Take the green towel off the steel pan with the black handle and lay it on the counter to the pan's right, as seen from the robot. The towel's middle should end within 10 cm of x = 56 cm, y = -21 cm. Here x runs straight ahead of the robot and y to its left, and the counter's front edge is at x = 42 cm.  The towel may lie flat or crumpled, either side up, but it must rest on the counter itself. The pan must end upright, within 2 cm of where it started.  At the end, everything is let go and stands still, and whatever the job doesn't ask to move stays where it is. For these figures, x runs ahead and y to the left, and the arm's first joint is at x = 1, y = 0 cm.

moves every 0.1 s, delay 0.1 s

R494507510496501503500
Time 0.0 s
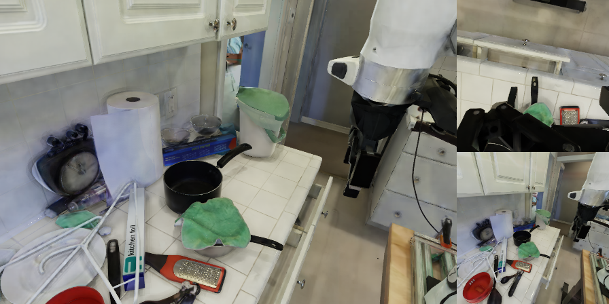C531 R562573350506599510468511406088e674491315

R488514521491503505500
R479525537484505509500
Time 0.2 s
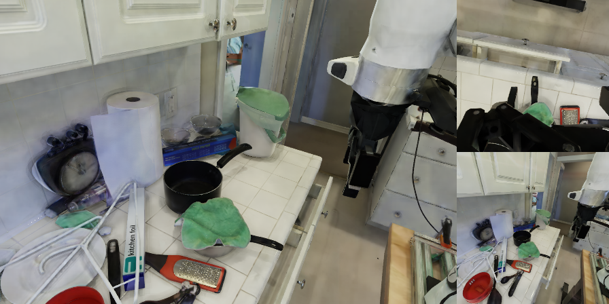C531 R562574351505599509468510406088e674491315

R473533549479507511500
R467540560475508514500
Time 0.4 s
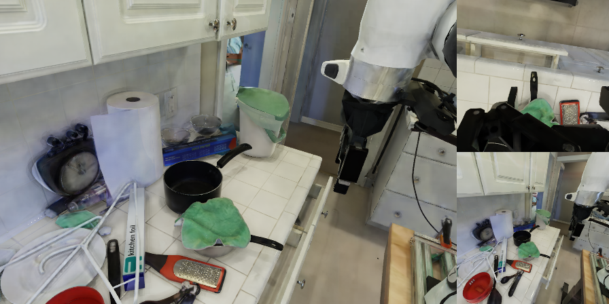C531 R559577356501600502465502406088e671490318

R463544565472509515500
R460546568472509515500
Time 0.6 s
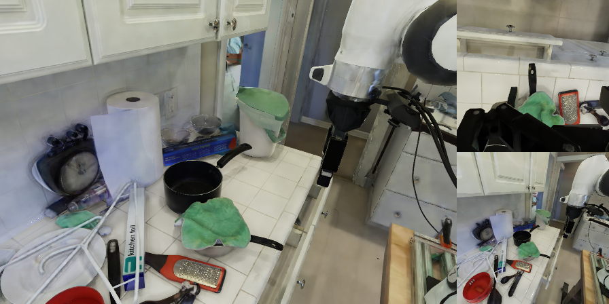C531 R555582364493599489461487409088e665487322

R457545570472509515500
R452545571473509515500
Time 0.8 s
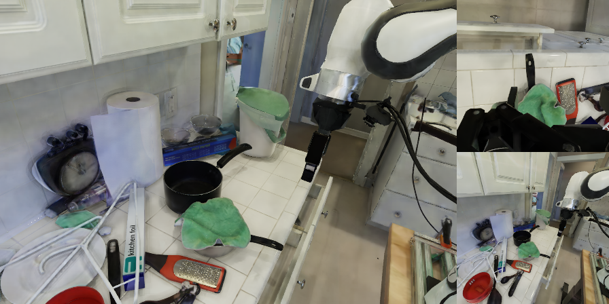C531 R551589373484595474458470414088e656484330

R448546572473508516500
R444550571474508515500
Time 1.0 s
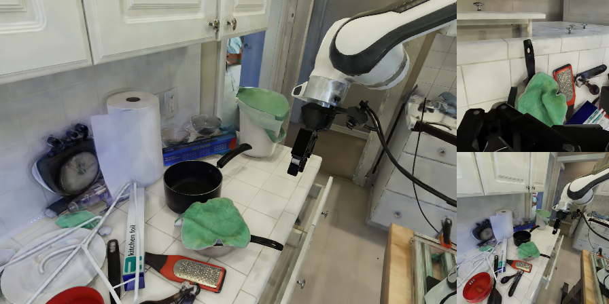C531 R546595383474589462457454422088e645483338

R443552568474507515500
R444552563475506514500
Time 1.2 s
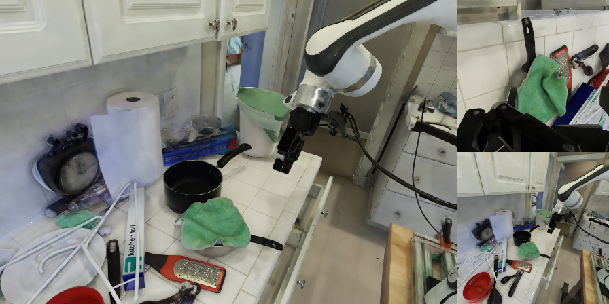C531 R539602391464580452457440432088e631485348

R447550559477505514500
R452545552482503511500
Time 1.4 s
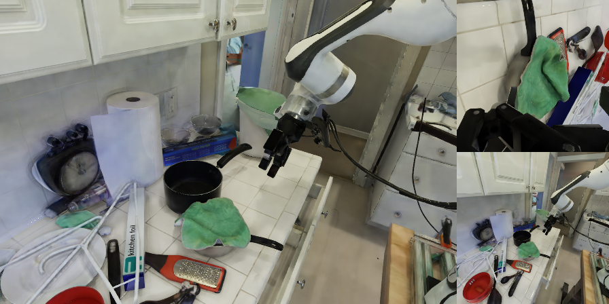C531 R532609399456570444459429443088e616491357

R456540546487502509500
R461531536492500506500
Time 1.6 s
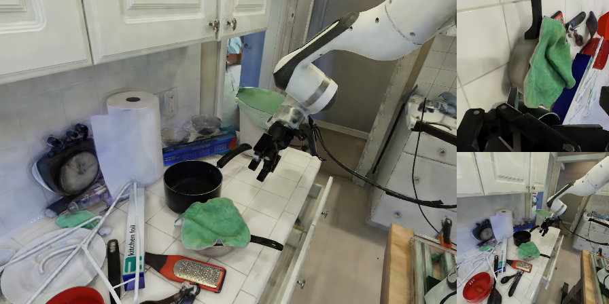C531 R527616406451563439461422451088e606499366

R465523529496499504500
R474512519498498503500
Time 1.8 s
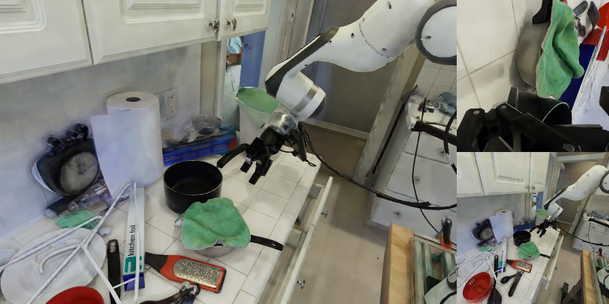C531 R522622411450559437462420454088e600506372

R482502512499499503500
R489496508498499503500
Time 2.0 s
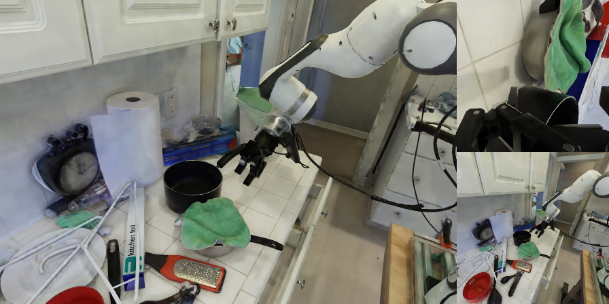C531 R519626414450559437463419454088e597510374

R493493505498500503500
R495493505498500502500
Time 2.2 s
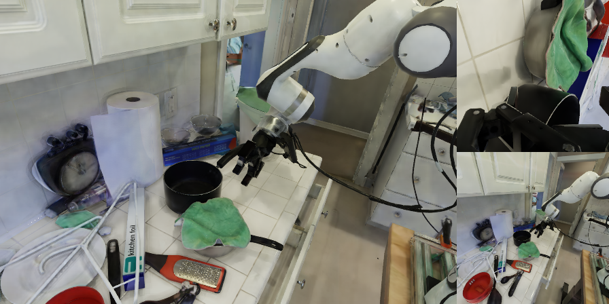C531 R518626414451559436463419454088e596511375

R495494504
R496496503
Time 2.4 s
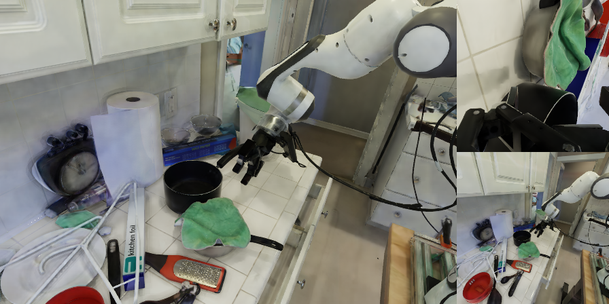C531 R518625415450558436464419454088e597511375

R497498502
hold
